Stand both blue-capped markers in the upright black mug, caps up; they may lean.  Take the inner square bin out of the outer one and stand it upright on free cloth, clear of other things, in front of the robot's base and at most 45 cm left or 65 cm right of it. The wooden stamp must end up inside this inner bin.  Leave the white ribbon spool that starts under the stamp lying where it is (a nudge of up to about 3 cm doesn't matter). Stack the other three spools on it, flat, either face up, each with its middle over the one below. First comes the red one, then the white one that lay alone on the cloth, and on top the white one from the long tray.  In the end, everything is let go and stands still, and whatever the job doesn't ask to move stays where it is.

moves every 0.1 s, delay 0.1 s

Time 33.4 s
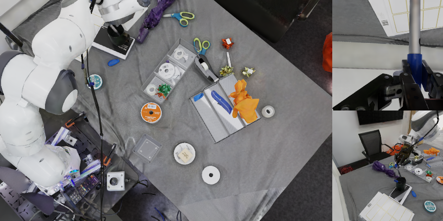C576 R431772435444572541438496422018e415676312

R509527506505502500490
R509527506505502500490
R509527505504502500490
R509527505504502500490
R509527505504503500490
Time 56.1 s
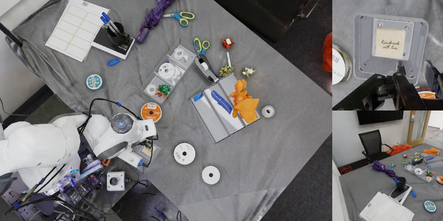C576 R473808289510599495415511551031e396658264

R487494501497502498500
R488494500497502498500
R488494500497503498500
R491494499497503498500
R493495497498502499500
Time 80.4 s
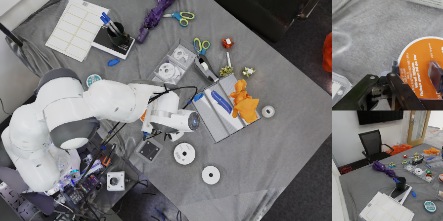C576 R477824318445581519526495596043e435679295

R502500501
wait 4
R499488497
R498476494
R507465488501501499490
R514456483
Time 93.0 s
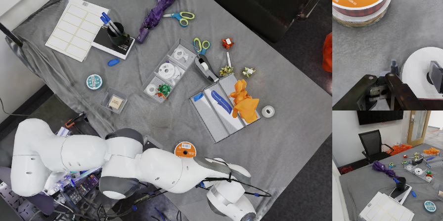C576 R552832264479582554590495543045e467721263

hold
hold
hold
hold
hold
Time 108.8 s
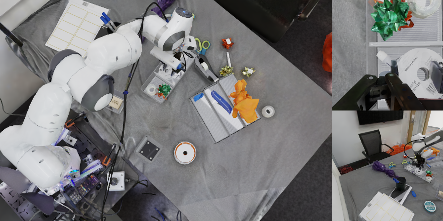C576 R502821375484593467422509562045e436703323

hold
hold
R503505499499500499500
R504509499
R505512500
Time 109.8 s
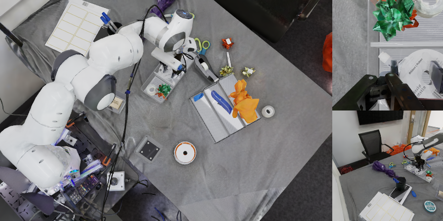C576 R503826374484592464421510561045e437707324

R503509500
R503506501
R504504502
R504502503501501497500
R504502503501501497500
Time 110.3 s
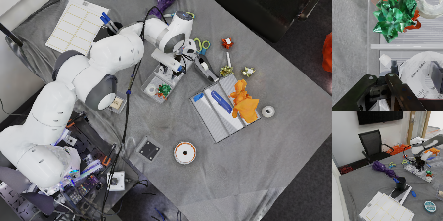C576 R503828373484592463421511560045e437708324

R503502503501501497500
R502502503
R501502502
hold
hold
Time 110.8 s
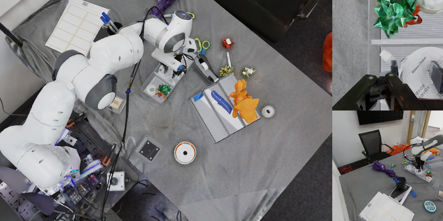C576 R504828374486592464421512561045e437708325

R499500498
R499500498
R498500498
R498500498
R498499499
R499498499
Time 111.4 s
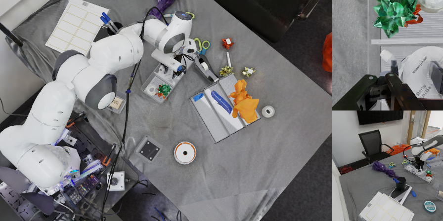C576 R504829374486592464422513561045e437708325

R499498500
R499498500
R499498500
R499498500
R499498499
R499498499
R499498499
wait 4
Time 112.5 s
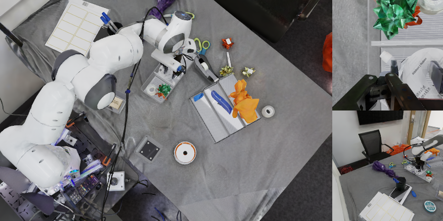C576 R503828374486592464422512561045e437708325

hold
R501503501
R503505502
R503506503
R504509503
R505512504
R505512504
R505511504
R505509504
R505508504
R505508504
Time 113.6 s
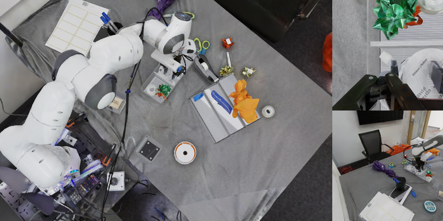C576 R503829373486592464422512561045e437708325

R504508503
R503507501
R501506499
R500505498
R500505498500500501460
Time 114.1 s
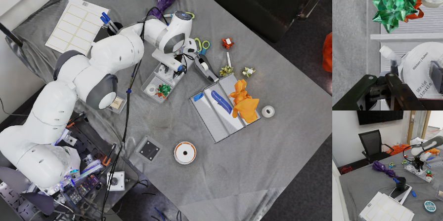C576 R505830375487593464422513561046e437710325

R500505498500501501460
R500505497500501501460
R500506495499501501466
R500506496499501501466
R500506496499501501467
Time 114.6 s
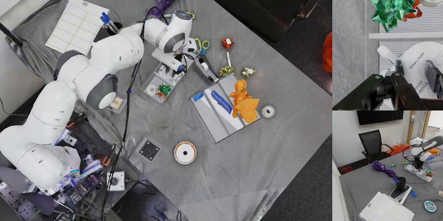C576 R505830375487593465422513561034e437709325

R495493492
R491480488
R491466489
R491452489
R494446493
R496445495
R495458494
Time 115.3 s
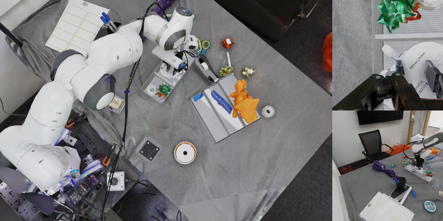C576 R506821376488593465422513561033e436706324

R494472494
R494483493498499503490
R493488492498499503490
R494489493
R494489493
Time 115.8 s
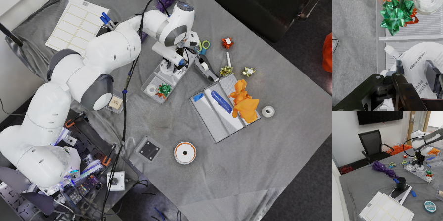C576 R506815376487593465422513562033e435703323

R495489495
R497490496
R498492497
R498496498
R498500498
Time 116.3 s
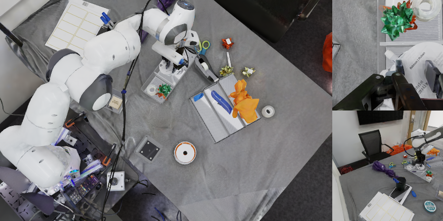C576 R505812375486592464422512561033e435702322

R498502498
R498503498
R499502499
hold
hold
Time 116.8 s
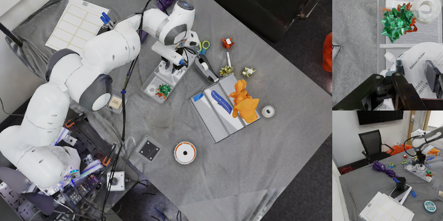C576 R504812374485592463421512561033e435701322

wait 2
R501489496
R501479491500500502490
R504474479500499503490
R506472469499499505490
R507478460498499505490
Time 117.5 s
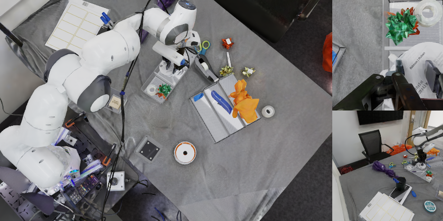C576 R506808371485592464421511560033e435699320

R506485455498499505490
R505492453498499505490
R504497452498499505490
R504499453498499505490
R505499454499498504490
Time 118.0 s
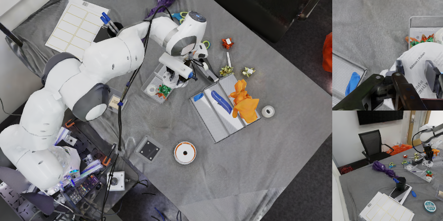C576 R509803355480590462420507560033e436693314

R506499455499498504490
R507499456499498503490
R509500456500498503490
R510501457500498502490
R510501457500499502490
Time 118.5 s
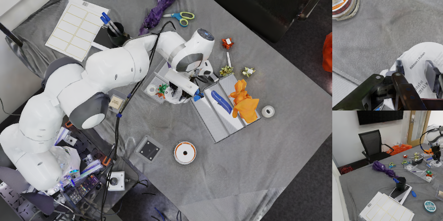C576 R512803336474588460419503558033e437689308

R511501458500499502490
R511501458500498502490
R512501458500498502490
R512501458500498502490
R512501458500498502490
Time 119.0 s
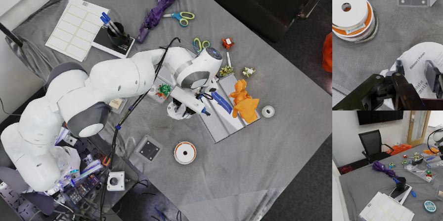C576 R515803318470586458418500558033e439687303

R512501459500498502490
R513502459
R513502459500498502490
R513501458
R514501458500498502490
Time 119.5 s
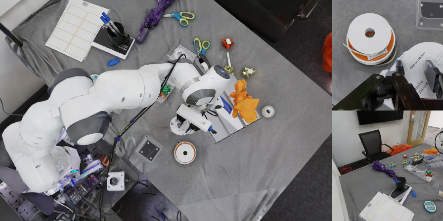C576 R519803301467584457418497557033e442687298

R514501458500498502490
R515503459500498502490
R515504460500498502490
R515508462500498502490
R515513464499498502490
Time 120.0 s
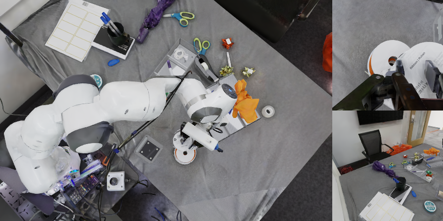C576 R522802284464582457417493556033e444687293

R516521472
R517527480
R516524490
R515524497
R515522501
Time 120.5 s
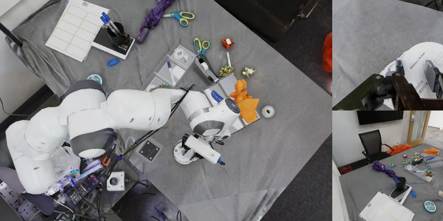C576 R523807274462581456417491555033e447689291

R515520502
R515516502
R514515503
R514514503
R514515503
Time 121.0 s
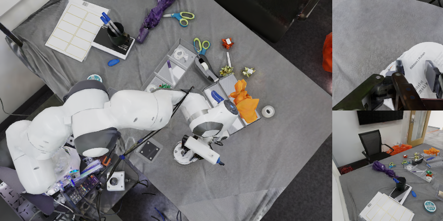C576 R523812273462581456417491555033e449691291

R514513503
R513514503
R512515503
R512513504
R512511504
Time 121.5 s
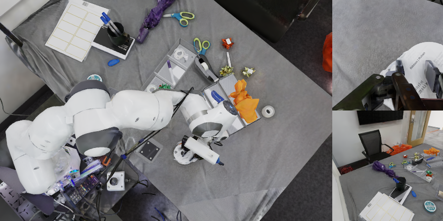C576 R523814273462581455416491554033e449692292

R512509504
R512508504
R511507504
R508506503
R505504502
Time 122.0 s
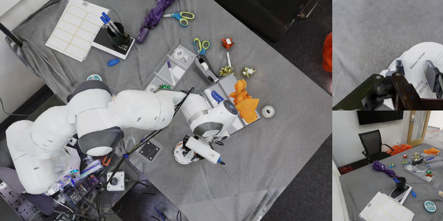C576 R525816274463581455416492553033e450694292

R502502501
hold
hold
R498500500
R498500500
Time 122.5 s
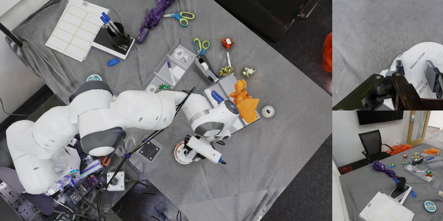C576 R526817274464582455416493554033e451695292

R498500500
R498500500
R498500500
R498500500
R498500500
R498500500
R498500500
R498500500
R498500500
R498500500
R498500500
R498500500
R498500500
R498500500
R498499500500500501514
R498499500500500501511
R498499500500500501511
hold
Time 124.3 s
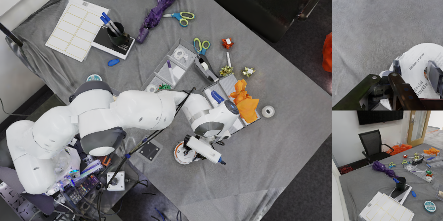C576 R526817274463581455416492554042e451695292

R496486501
R492473501
R493460503
R496450504
R498445506
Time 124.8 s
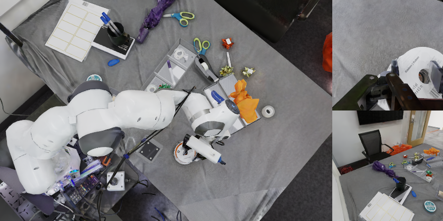C576 R525813274462581455417491555044e450693292

R500445505
R502447505
R505449504
R511454503500497500500
R516459502499497500500
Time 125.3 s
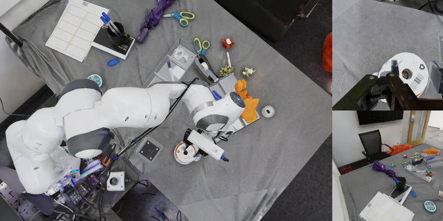C576 R525796277461582457418491557044e445686290

R514471499499497500500
R511482498499497500500
R508490496499497500500
R506494495499497500500
R506494495499497500500
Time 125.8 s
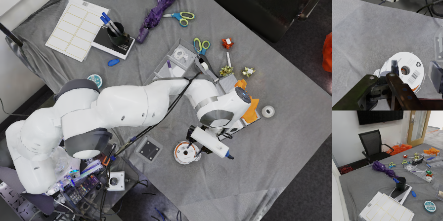C576 R527788279462582457418491557044e444685290

R505495496499497500500
R504496497
R503498498
hold
hold
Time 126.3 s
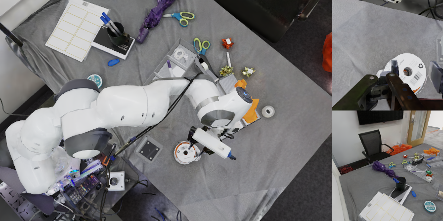C576 R529787277463582456417491555044e444685290

hold
hold
hold
hold
hold
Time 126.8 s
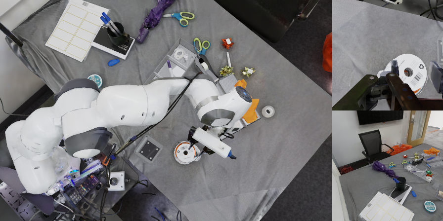C576 R529787277463581455416492554044e444686290

hold
hold
hold
hold
hold
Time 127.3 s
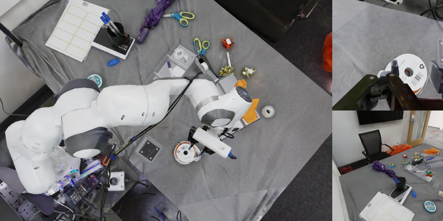C576 R529787277463581455416492554044e444686290

hold
hold
hold
hold
hold
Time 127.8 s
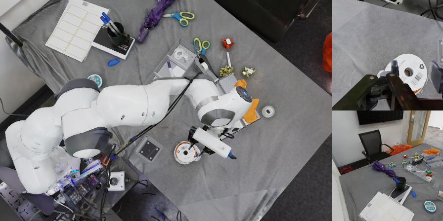C576 R529787277463581455416492554044e444686290

done
